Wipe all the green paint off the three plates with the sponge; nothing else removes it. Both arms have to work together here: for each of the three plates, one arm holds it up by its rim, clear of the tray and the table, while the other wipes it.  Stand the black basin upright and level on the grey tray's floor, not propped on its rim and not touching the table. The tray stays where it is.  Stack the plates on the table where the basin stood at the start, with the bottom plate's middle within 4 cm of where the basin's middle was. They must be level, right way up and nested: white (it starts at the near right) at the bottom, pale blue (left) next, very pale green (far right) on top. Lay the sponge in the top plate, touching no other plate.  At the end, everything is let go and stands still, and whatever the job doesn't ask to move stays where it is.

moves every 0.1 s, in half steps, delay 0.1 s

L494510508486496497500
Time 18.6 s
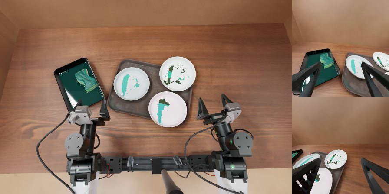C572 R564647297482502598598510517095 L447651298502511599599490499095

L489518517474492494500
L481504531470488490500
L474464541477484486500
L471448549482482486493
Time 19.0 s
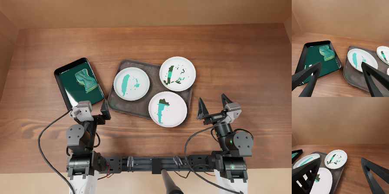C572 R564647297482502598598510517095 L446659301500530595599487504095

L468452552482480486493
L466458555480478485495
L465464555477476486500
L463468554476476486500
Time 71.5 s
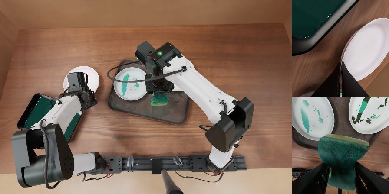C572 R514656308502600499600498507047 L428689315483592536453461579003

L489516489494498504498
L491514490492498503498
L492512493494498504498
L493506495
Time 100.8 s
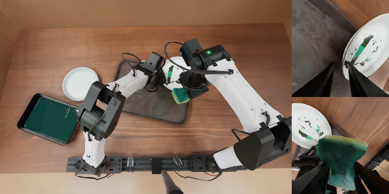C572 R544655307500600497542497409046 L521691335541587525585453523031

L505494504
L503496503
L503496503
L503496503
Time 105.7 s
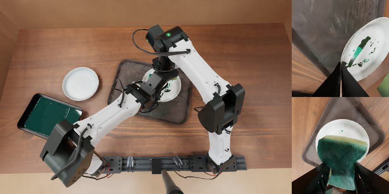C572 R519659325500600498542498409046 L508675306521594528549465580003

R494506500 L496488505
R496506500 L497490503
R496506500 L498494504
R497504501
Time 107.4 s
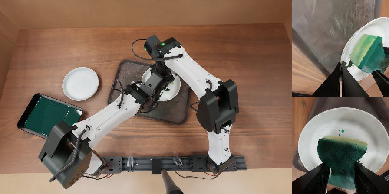C572 R517672325500600497542497409046 L507674307519593530549464580003

R516520493494480504500
R512516503496472505500 L504498502
R509514510497470503500 L503498503
R499512508495468502500 L503498503
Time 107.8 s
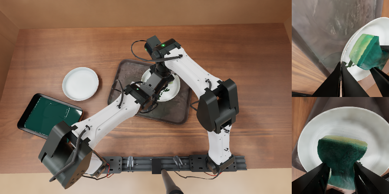C572 R517674326498600497549499413046 L507674306519594530548465580003

R490512509495466502500 L503498503
R491512496493464501500 L503498503
R494512482493464501500 L503498503
R505512472491464501500 L504498502
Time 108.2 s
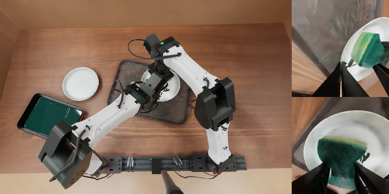C572 R516674328498600498561499421046 L507674306519594530548465580003

R513510462491462501500
R525512456491460501500 L501498503
R531506456491458501500 L500496506
R533502468493458501500 L498494510
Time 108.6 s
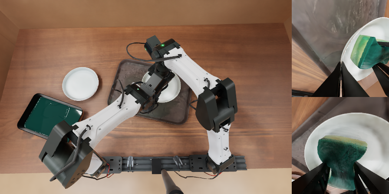C572 R517675327498600498572500430046 L508675305520594527549466580003

R532504479493460501500 L495494511506498502498
R523506490495460502500 L494494510506496502498
R518506499495460502500 L494494510503496503498
R507504505496460500500 L493494508503496503498
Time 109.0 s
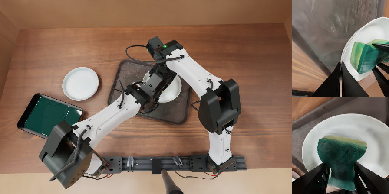C572 R518675326497600498583501444046 L508675305521594528549465580003

R497504512496462500500 L495494507
R491510507494462500500
R487514499492462499500 L502502496
R493516486492462499500 L503502493
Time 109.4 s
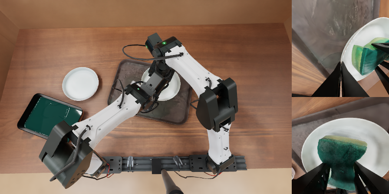C572 R517673329497600499591502459046 L507674307518593531549464579003

R495516476492462499500 L505502493
R503516467492462499500 L505502493
R509516463490464498500 L506500496
R515514459490468498500 L507500499
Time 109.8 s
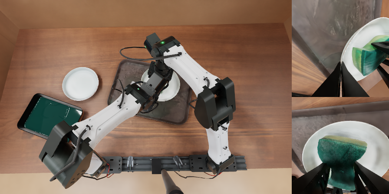C572 R516674328498600498596502472046 L507674306518594530549465580003

R514508465492474499500 L505498504
R517504470492472499500 L501496507
R521504474494468500500 L499496508
R521504476494472500500 L499496508
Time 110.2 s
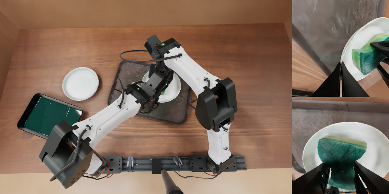C572 R517675327498600498598502482046 L508674305520594528549466580003

R517506481494470500500 L500498506
R512508486494468500500 L498498506
R512508486494472500500 L498498506
R512506486494480500500 L496498505
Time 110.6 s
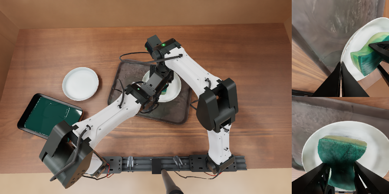C572 R517674327497600498600502494046 L508674305520594528549466580003

R512506486492486499500 L496498505
R512506486492490499500 L497498503
R512508486492492499500 L497498503
R513508484492492499500
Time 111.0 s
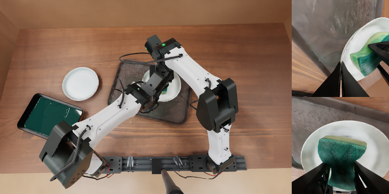C572 R517674327497600499600503498046 L508674306520594529549465580003

R511508483493494497500
R511508485493496497500
R509508489494500498500
R508508490
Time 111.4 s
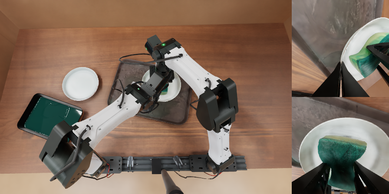C572 R517674326497600497600503502046 L508674306519594529549465580003

R508508490
R507508492
R507506492
R507506492
R503502499498502499519
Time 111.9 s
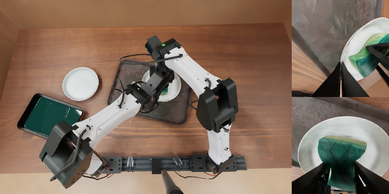C572 R517674326498600497600503502046 L508674306519594529549465580003

R498498506500502500519
R498498504500502500510 L500504496
R498498504500502500500 L502506490
R498498506 L502506490
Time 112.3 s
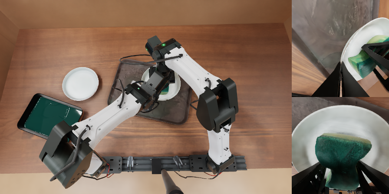C572 R518674325498600495600502502064 L508673307518593531549464579003

R498498506 L501506492
R491470518505502504500 L501506492
R485442526510502506500 L501506492
R479438537514502508500 L500506489
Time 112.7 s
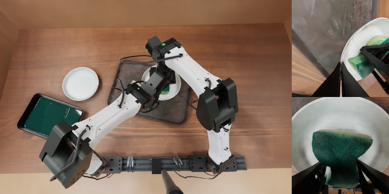C572 R518673324500600493600500503064 L508673307519593532549463579003

R494432519514504508500 L500506489
R516434493509504504500 L500506489
R528428479510504502500 L500506489
R543426470516504504500 L481506492496494498498
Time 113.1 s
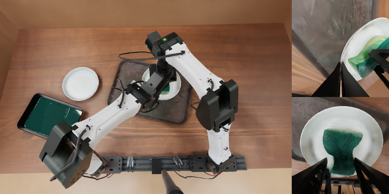C572 R519667323500600493600500503064 L508673307519593532549463579003

R556432464521504506500 L461506495496486500498
R565446457522504505500 L444508494497480501498
R550460473520504504500 L451510493497482501498
R550464473522504505500 L440514493497476503498
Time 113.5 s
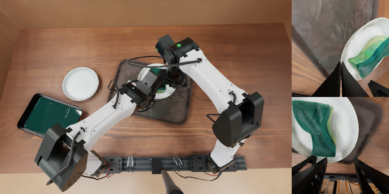C572 R528661314500600496600500503064 L503672308518593533543463582003

R554466473524504505500 L425514498498470504498
R559462466526504506500 L416512500498466504498
R560456469529504508500 L410510502500464504498
R563458467531504508500 L409512501500462504498
